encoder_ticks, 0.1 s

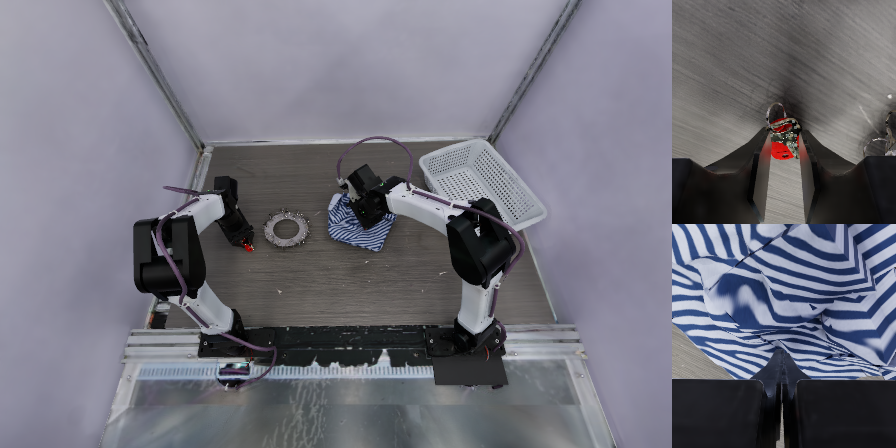R joints 36 112 82 -37 2 1, 339 -56 53, 32 22 -92, 57 -82 1, 0. L joints 4 100 59 -39 -6 -29, 304 327 20, 17 11 -98, 56 -83 1, 22. Camera -113 15 856, 49 2 -87, 0 -100 -3
2461,3321,2975,1625,2066,2063,0,2098,3188,2724,1606,1980,1714,22

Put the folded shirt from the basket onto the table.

2461,3320,2983,1627,2062,2064,0,2098,3188,2724,1606,1980,1714,0
